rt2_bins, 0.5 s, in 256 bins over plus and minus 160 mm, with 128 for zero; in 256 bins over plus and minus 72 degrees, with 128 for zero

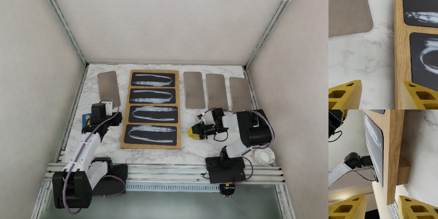R 157 -134 65, -4 96 -27, -2 -27 -96, 33. L 279 263 110, 67 -18 -72, -9 -98 16, 40. Camera -195 44 979, 49 -5 -87, -8 -100 1

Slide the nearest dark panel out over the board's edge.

0 130 134 113 125 124 128 168 74 90 114 122 135 114 147
